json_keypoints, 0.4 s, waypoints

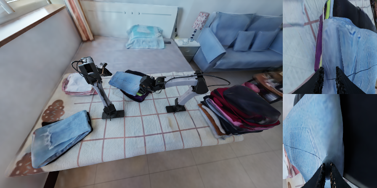R 199 36 179, 65 37 -66, -36 -62 -70, 9. L 392 334 157, 15 -81 -57, -36 -58 73, 19. Camera -272 124 758, 54 -12 -83, -12 -99 6
{"right": {"points": [120.6, -8.4, 258.5, 204.2, 44.8, 189.3, 193.8, 26.8, 169.0]}, "left": {"points": [374.8, 431.0, 225.5, 385.2, 322.7, 171.3, 399.3, 345.1, 143.0]}}

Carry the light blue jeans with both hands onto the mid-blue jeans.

{"right": {"points": [120.5, -8.4, 258.3, 203.2, 42.9, 187.1, 195.0, 28.7, 171.0]}, "left": {"points": [372.5, 425.9, 217.4, 378.6, 317.8, 161.9, 392.5, 341.0, 132.6]}}
